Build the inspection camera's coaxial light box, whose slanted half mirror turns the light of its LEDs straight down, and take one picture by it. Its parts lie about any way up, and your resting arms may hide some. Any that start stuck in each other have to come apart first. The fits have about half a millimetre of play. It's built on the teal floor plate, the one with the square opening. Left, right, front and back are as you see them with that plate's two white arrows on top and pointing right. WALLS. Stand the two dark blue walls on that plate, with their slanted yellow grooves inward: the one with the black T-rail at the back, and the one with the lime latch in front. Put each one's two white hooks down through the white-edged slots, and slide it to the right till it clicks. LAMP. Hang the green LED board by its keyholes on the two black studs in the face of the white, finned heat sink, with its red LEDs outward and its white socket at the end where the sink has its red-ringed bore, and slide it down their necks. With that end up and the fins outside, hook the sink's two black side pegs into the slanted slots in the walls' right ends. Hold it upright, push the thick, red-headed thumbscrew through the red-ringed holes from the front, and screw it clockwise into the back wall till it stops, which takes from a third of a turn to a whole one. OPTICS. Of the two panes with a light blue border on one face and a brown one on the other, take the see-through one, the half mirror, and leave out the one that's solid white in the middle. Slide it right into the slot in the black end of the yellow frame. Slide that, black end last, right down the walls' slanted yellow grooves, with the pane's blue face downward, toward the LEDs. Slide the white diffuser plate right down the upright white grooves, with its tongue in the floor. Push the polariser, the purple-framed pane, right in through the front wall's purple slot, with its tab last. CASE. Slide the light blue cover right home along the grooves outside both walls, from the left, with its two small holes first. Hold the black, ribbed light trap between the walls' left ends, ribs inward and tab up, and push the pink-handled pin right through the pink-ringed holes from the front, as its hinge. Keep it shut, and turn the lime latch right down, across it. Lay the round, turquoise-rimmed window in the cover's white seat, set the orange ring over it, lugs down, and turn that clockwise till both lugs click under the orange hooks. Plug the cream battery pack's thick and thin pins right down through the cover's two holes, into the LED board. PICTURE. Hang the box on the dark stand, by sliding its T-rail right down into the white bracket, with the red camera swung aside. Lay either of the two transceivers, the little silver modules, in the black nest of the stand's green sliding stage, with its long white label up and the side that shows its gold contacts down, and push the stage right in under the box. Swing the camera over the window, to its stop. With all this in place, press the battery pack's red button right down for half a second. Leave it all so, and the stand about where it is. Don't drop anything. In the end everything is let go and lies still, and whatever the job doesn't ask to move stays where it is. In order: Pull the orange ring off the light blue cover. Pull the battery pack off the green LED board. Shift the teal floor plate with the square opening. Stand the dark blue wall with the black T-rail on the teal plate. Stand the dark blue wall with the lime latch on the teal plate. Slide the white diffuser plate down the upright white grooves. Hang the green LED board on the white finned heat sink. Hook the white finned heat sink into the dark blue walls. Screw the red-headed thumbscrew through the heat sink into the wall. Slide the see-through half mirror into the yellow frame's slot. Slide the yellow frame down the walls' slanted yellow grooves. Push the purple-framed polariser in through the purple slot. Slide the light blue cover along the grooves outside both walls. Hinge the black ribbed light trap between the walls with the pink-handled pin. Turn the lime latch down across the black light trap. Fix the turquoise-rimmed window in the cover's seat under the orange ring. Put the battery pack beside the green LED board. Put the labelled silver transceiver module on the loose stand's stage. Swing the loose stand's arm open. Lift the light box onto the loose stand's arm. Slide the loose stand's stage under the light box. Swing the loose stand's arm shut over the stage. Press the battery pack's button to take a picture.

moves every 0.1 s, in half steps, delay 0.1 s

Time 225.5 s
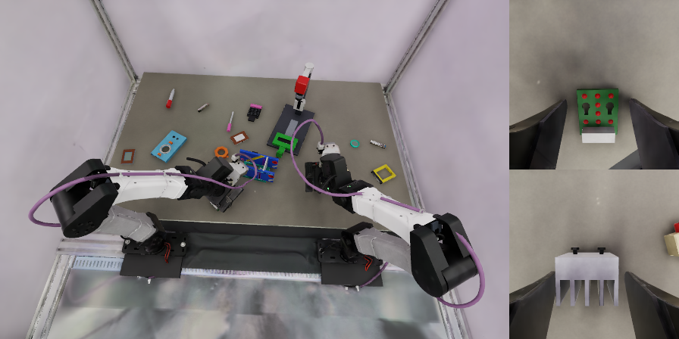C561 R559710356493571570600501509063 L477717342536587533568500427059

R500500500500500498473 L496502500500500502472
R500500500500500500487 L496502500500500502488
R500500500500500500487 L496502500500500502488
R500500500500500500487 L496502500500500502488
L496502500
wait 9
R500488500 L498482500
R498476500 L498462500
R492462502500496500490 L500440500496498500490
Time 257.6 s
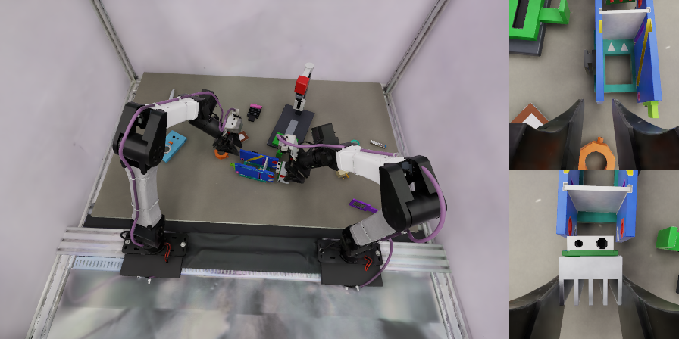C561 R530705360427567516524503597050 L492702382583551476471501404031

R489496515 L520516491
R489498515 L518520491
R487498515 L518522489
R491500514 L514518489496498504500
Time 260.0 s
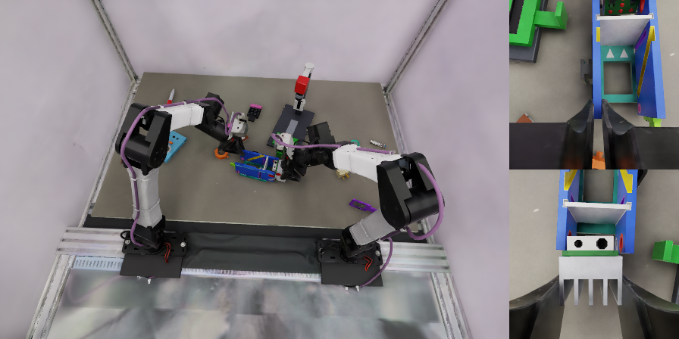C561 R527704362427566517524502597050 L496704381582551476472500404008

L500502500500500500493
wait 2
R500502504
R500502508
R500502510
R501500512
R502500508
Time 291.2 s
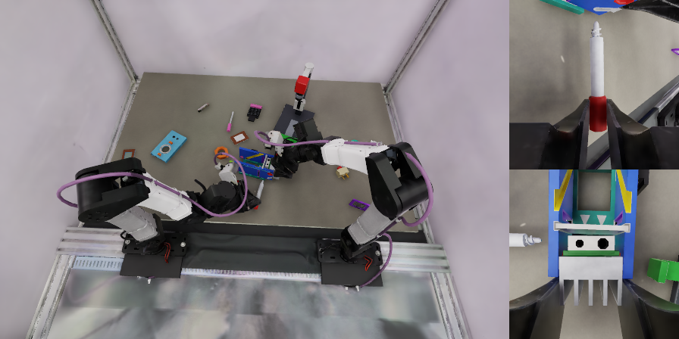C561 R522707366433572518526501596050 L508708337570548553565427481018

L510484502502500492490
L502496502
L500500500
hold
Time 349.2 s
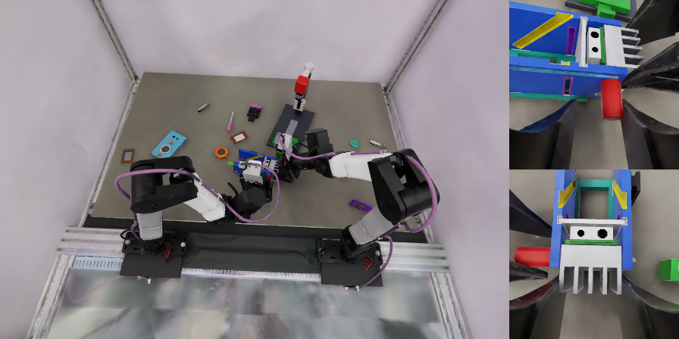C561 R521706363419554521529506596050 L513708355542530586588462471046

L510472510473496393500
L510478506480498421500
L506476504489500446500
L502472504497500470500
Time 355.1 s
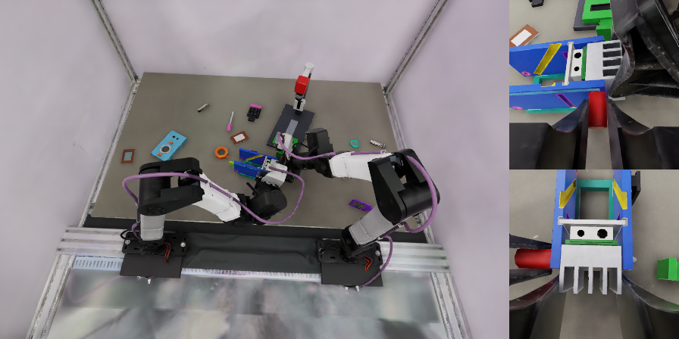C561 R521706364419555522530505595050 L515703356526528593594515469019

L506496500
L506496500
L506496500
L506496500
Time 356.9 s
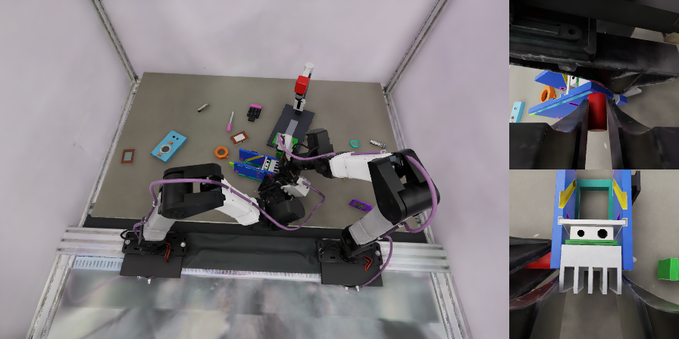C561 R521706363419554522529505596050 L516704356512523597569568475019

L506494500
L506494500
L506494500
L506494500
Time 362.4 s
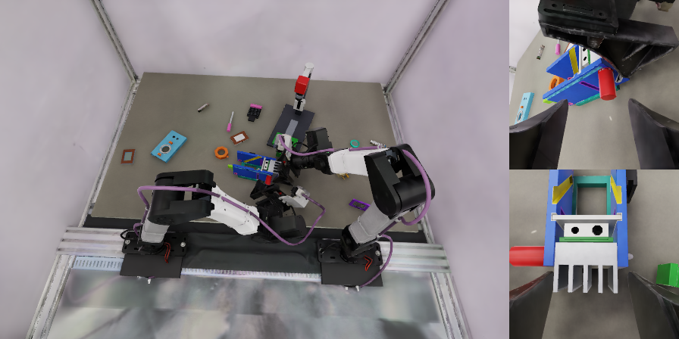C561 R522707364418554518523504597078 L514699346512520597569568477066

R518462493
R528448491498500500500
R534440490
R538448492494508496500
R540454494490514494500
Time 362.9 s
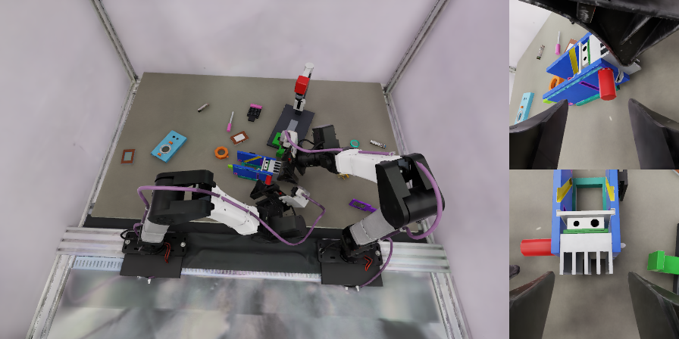C561 R526700364419554520527504596078 L514699346512520597569568477066

R548466494486526491500
R556472499483538487500
R556478505481542485500 L487476489492494504500
R554484505481544487500 L473452479484488509500
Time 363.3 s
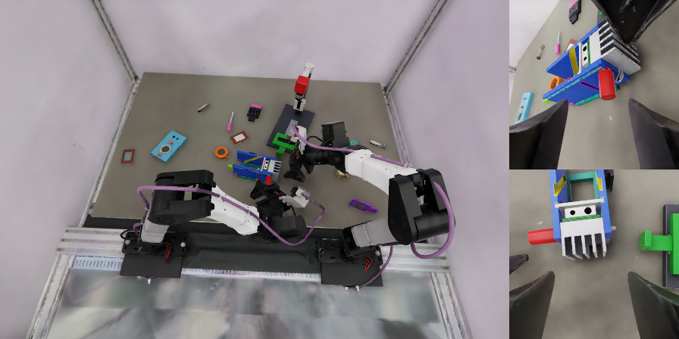C561 R533695363425559530541507591078 L513699346511522597569569476066

R550488506481542487500 L463432472480484511500
R550490508483542489500 L444424467477482513500
R552488508483542489500 L416432468475480521500
R550486508485540489500 L405442470473478527500
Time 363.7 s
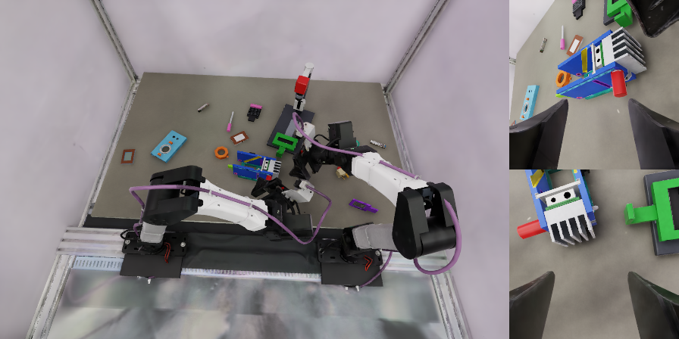C561 R540694363434564538557510581078 L511687342505532595571566474066

R552486508485540489500 L395444479471476525500
R553482510487542489500 L393444483471476523500
R551480512490540490500 L393446487473476521500
R553478514490542490500 L392452497471476517500
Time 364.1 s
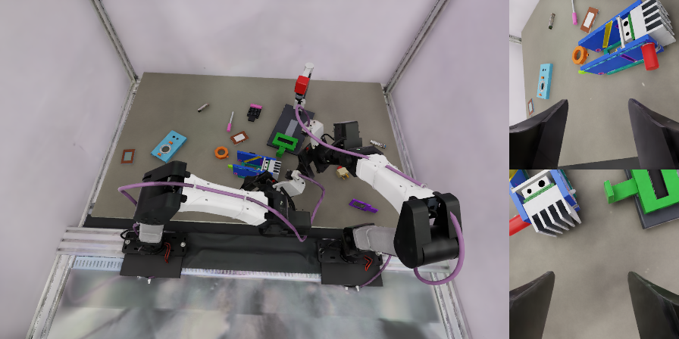C561 R546693363444569545571512570078 L499679339495544589568567471066

R553478514490542492500 L390460509471474515500
R553480512490542492500 L389470517471474513500
R553480512492542492500 L385484521471474513500
R553478510492542492500 L385500523471478515500
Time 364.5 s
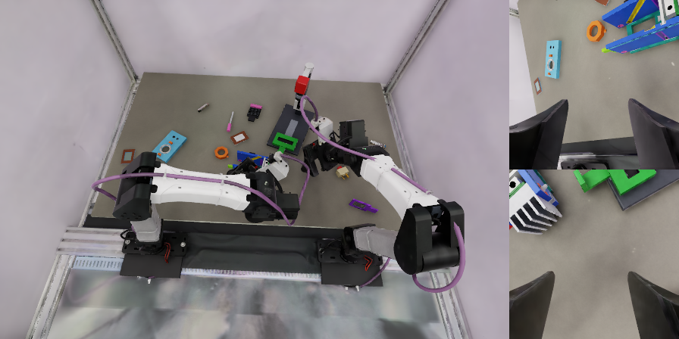C561 R551692364453572550581513557078 L488673342487555583573562471066

R553478512494542490500 L389510525471482517500
R555478513494542492500 L393518529471484515500
R557478511494542492500 L403522531471486511500
R559480511494542492500 L411524532472488507500
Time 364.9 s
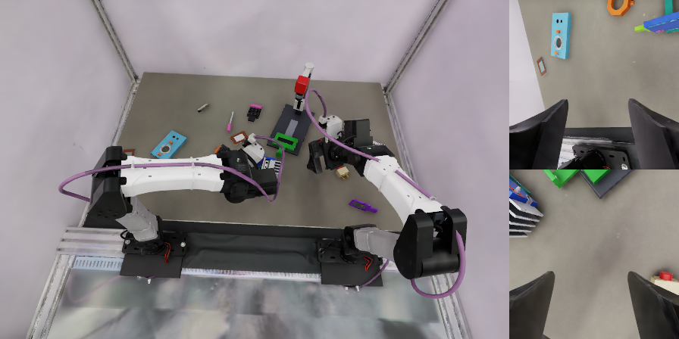C561 R558690364464575555590513541078 L471673346476564573575560472066

R559478511494542492500 L418528536472490505500
R559478511496542492500 L422532538474492503500
R559478511496542492500 L426536538474492503500
R559480511496544492500 L430538539476494499500
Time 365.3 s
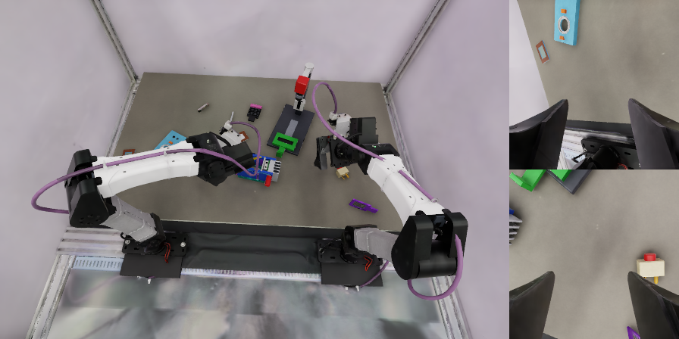C561 R565689365476578558596511524078 L456676352471572563578556473066

R561480511498544492500 L432540541476494497500
R561480511498544492500 L434540543478496497500
R563484511498544492500 L436540545478496495500
R565482511498544492500 L438540547478498493500
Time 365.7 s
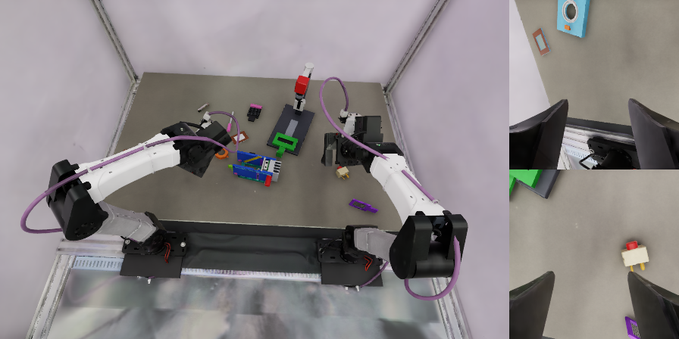C561 R572689366488579560599510506078 L444680358468578554582551475066

R565484513498542492500 L440542547478498491500
R567486511498542492500 L440542547479498489500
R567492511498544492500 L440542549481498487500
R567494511498542492500 L442544549481498487500
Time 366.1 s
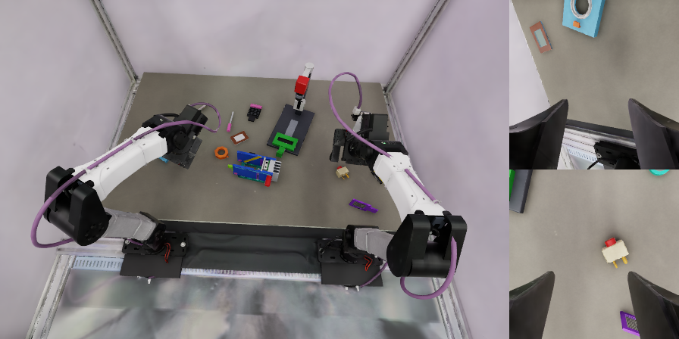C561 R579688367501580560599508488078 L432685365469583545586545477066

R569496511498544492500 L440548551481496485500
R573496513500544490500 L440554551479496483500
R573494515500544490500 L442552553481496483500
R575494516502544490500 L441546557485496481500
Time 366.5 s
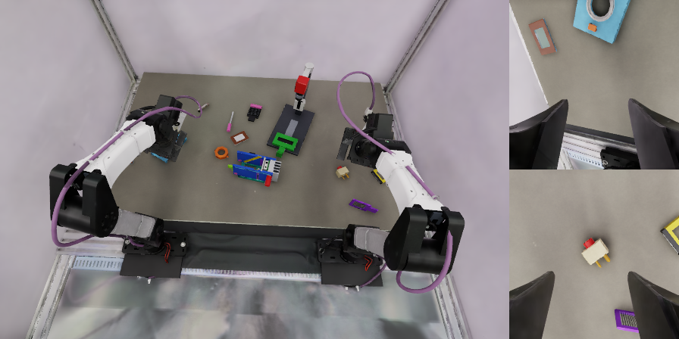C561 R587690366513582556595506469078 L420691370471589536591537481066

R577494518504544490500 L443538563489494478500
R579494520506542490500 L441534567491494476500
R581496520507542488500 L439536565491492474500
R583498522507542488500 L437538561491492474500
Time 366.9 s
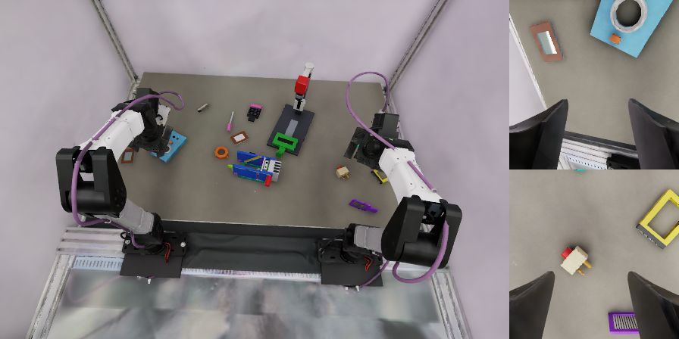C561 R596692367524582552588504452078 L409695377477593529595528486066

R583500520507542486500 L439540557493490472500
R585504518507544486500 L437540557495488472500
R589508516507544486500 L435542555495486470500
R589510514507544486500 L434540553497486470500
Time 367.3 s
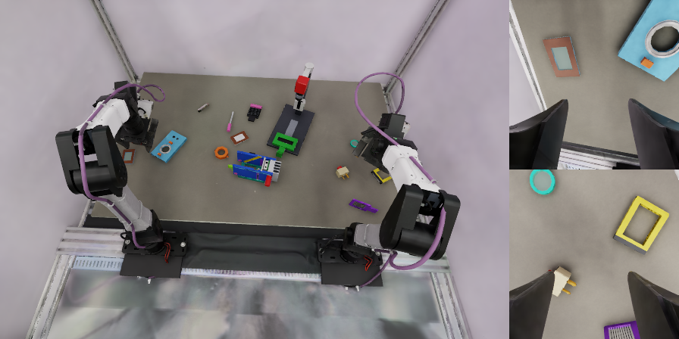C561 R606695368536580548578502437078 L397699384484596525598518495066

R593514512507544486500 L432542549496486468500
R589518510507542486500 L436544541496486468500
R584516508505540486500 L444542537494486468500
R570512507505532488500 L463540524493490472500
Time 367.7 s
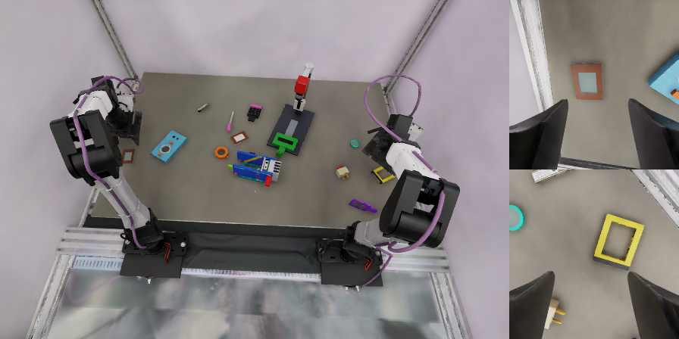C561 R617698369546578542565502424078 L385703392491596526600508505066

R562512503503528488500 L486532511493496476500
R558508503503526488500 L506526498493500482500
R556508501503526488500 L512520495493502484500
R552510500501524488500 L510518496493502488500
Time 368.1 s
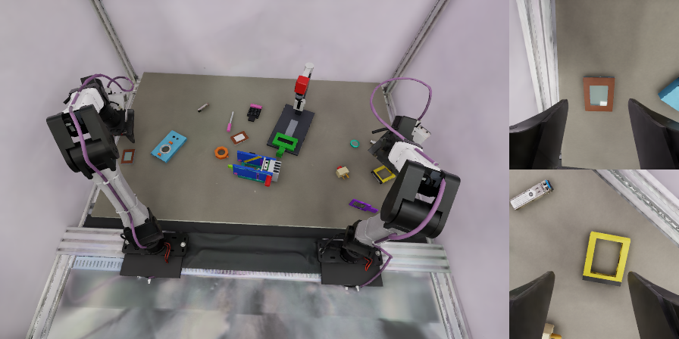C561 R623701369552576538558502418078 L382705394496597525600502507066

R546506500501520488500 L508518496493500488500
R542504500502518490500 L506518496494500490500
R540504500500518490500 L504518498494500490500
R540506498500518490500 L502516496496500494500
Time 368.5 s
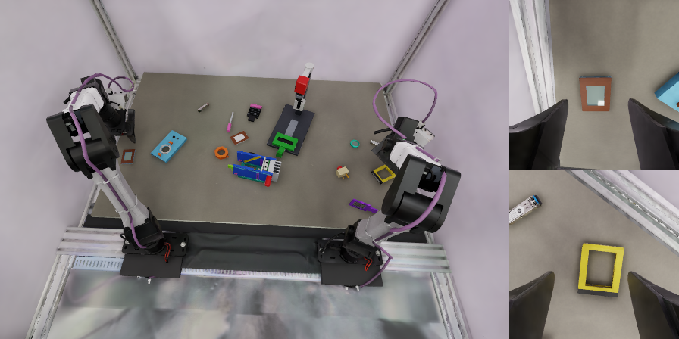C561 R626702370555575536553502415078 L383706394499597524600499507066

R540506498500518490500 L502510496
R536500498500514490500
R530496499500512490500
R524494499500510492500
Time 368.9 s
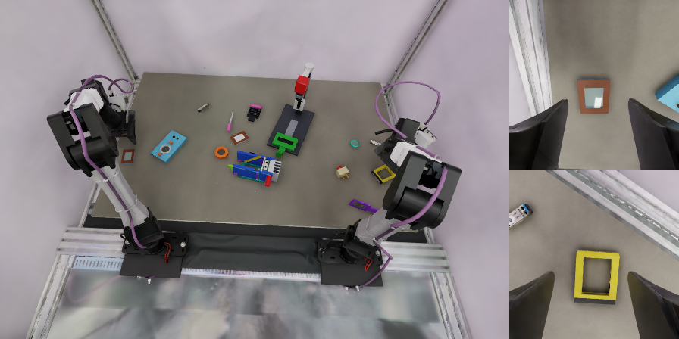C561 R628704369557575534549502413078 L383707393501597522600498507066

R522496499498508492500
R520496499498508492500
R522496499498508492500
R520496499498508494500
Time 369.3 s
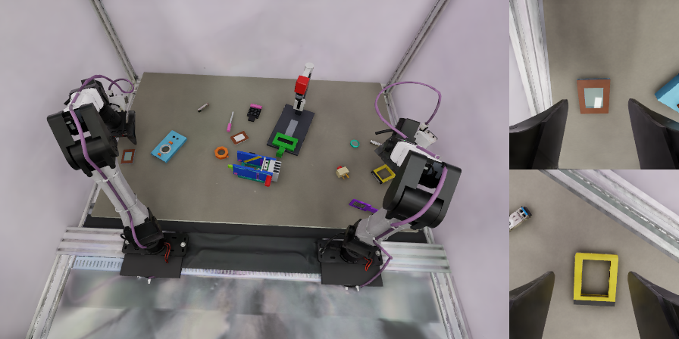C561 R629704369559574532548500412078 L383707393501597522600498507066

R516492501500506494500
R510490506
R504490506
R500494504 L498496502
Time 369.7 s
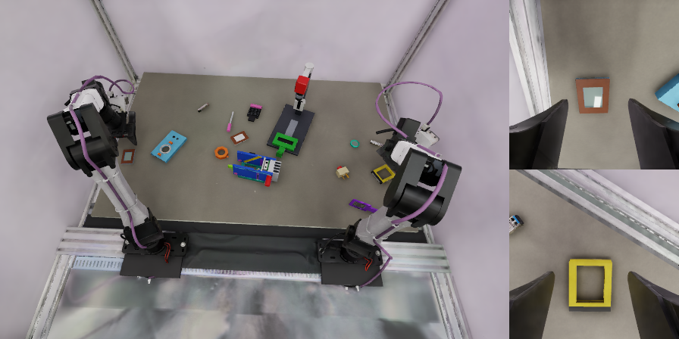C561 R631704369561573530546499411078 L383708393501598522600497507066

R498498504 L498494504
R496498502 L498494504
R496498502 L496494504
L498494504
L498494504
R498514502 L492518500
R498524502502498502500 L488536499502502504500
R498530502 L486548497
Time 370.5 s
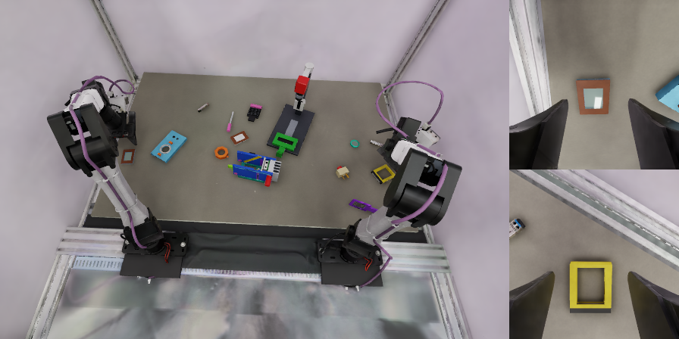C561 R632703370562572531545499411078 L383709393501597523600498507066

R496544498 L488548497
R492554492498500506500 L486542503
R489558486498500506500 L488538503
R487554487496500506500 L490536500
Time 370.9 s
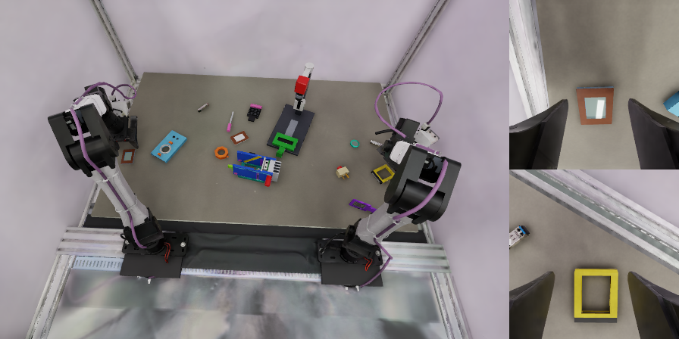C561 R633707371563571532545501411078 L383713393500597525600499505066

R489546486 L492536496
R489542488 L494536492
R489542486 L496538490494498498500
R489544484496498504500 L495538488494498498500
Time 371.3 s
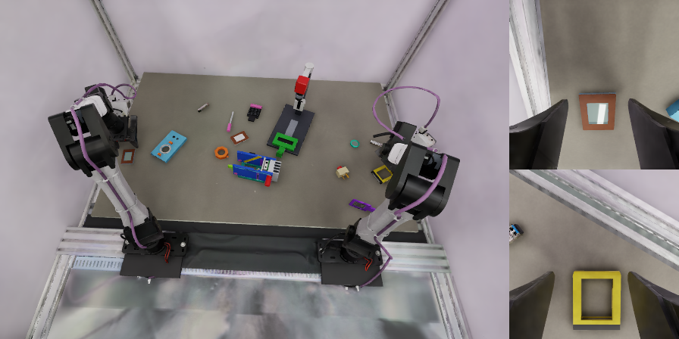C561 R633710372563571532545501411078 L382714394499596527600500505066

R487544485496498506500 L495536488494498498500
R487538485496498506500 L496532490494498498500
R487532485496498506500 L496528492494498498500
R487526485496498504500 L496526492494498498500
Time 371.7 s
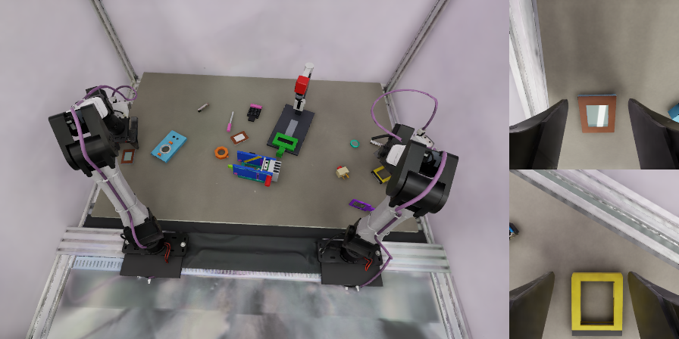C561 R633712372563571533545502410078 L382715394499596527600500505066

R487526483496498506500 L496526490492498498500
R487528481494498506500 L498526490492498498500
R487528481494498506500 L498522492494498498500
R487524483494498506500 L500512496
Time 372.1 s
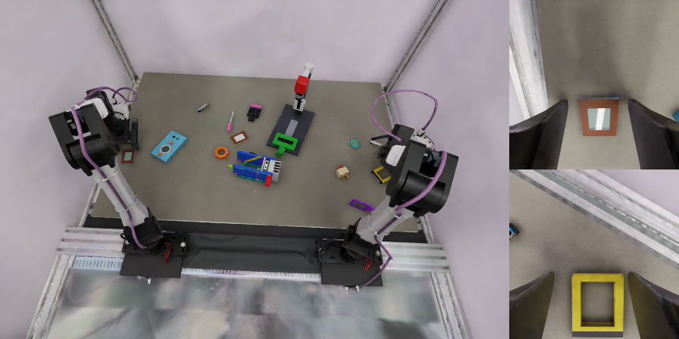C561 R632713370562572532545501411078 L382717393499597524600499506066

R492516490 L500504498
R498506496 L500504498
L500504498
L500504498
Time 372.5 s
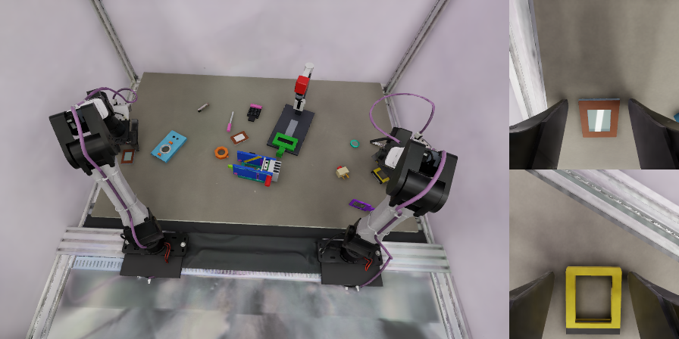C561 R631715370561573532545501411078 L382717393499597524600499506066

L500504498
L500504498
L500504498
L500504498
L500504498
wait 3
L502508496
L504512492
L504510492
L504512492
L504512492
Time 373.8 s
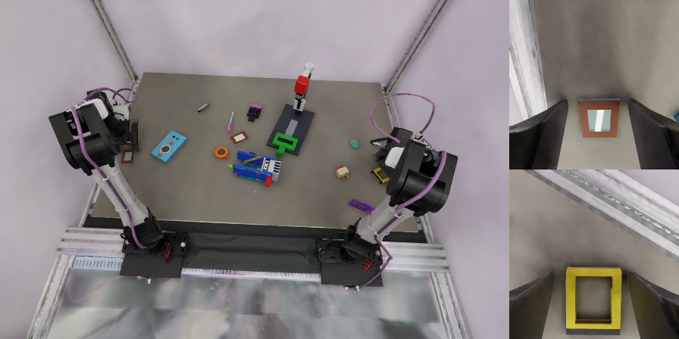C561 R631715370561572532545501411078 L382717393499597525600499506066

L506512492
L504510492
L504510492
L506512492
L506512492
L506510492
L504512492
L504512492
L506512492
L506512492
R498502498500500500465 L506512492496500498464
R498502498500500500465 L504512492496500498464
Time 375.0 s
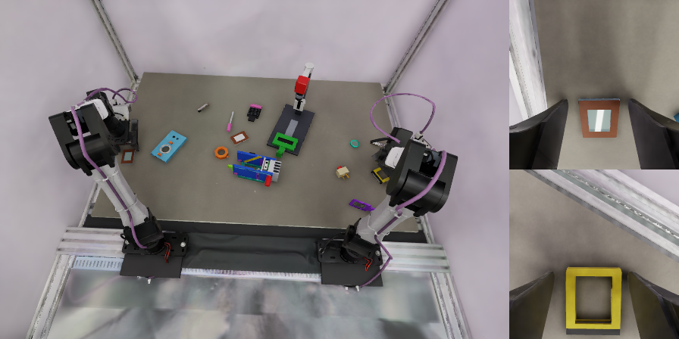C561 R632715370561573532545501411070 L382717393499597526600499506058

R498502500500500500474 L506510492496500498473
R496502502500498500488 L506510490496500498488
R496502502500498500488 L506510490496500498488
R496502502500498500488 L506510490496500498488
R496502502 L506510490
R496502500 L506510490
L506510490
L506510490
L506510490
L506510490
L506510490
L506510490
L506510490
L506510490
L506510490
L506510490
L506510490
R498482500 L508488490
R496464502 L512466491498502498490
R477454513502496508490 L526444495506504498490
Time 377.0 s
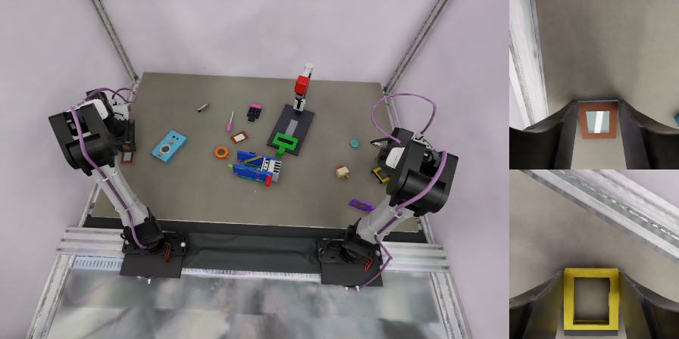C561 R632715369561573532545501411056 L382717393499597526600499506043

R461442526505492514490 L540424500512506497490
R442434545511488520490 L552410502520508497490
R431426561517488521490 L560398509526508497490
R427428562519488523490 L563394519532510496490
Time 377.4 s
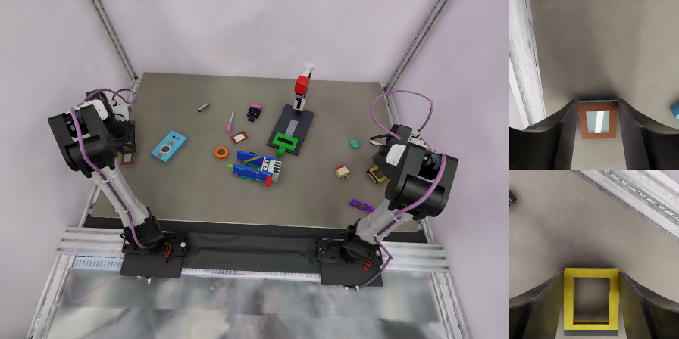C561 R624712371551579534550505414056 L384714390500596527600499505043

R422430554519490525490 L565396527536510494490
R420432548517492527490 L565404525536510494490
R416428546517492527490 L565408525536510494490
R440434539515494519490 L553420526532508494490
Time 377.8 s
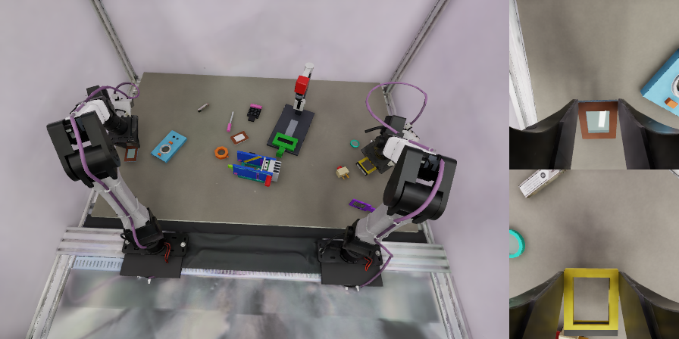C561 R611707376537584539554515417056 L391706391502593536600497502043

R440432535515494519490 L555416527534510494490
R435430529513496521490 L557414525536510494490
R421424530513494525490 L565408521538512494490
R439428531515496519490 L555414521534510494490
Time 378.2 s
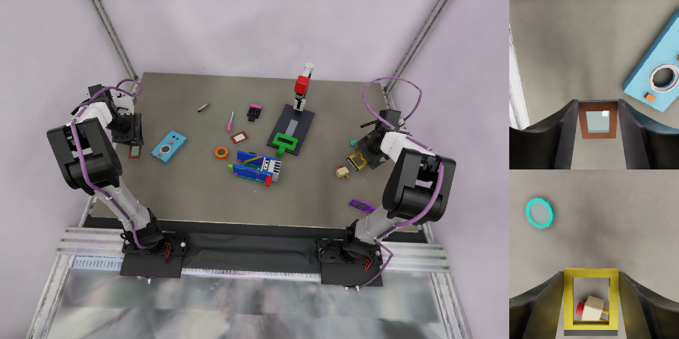C561 R601704378525588541555522420056 L397702391505590543600495498043

R437426523513496521490 L557410523536510494490
R433426515511496522490 L559412521538512492490
R419418514509494526490 L571412513538514492490
R437424517511496520490 L561418515534512492490
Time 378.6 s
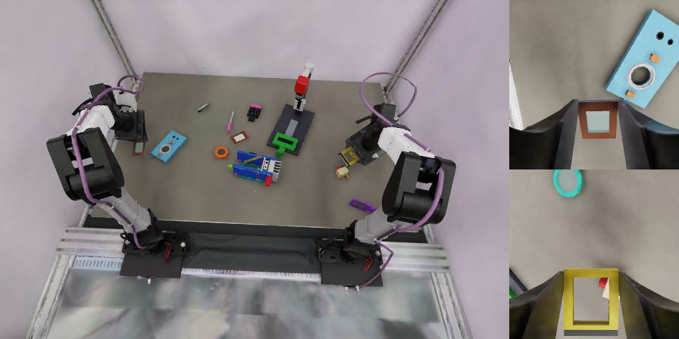C561 R591699379513590542555529422056 L402697391508585551600493494043

R436424511509496522490 L561412515536512492490
R434424503507498524490 L563414513538514492490
R420420498505494526490 L572414503538516490490
R436424503507496520490 L562420505534514490490
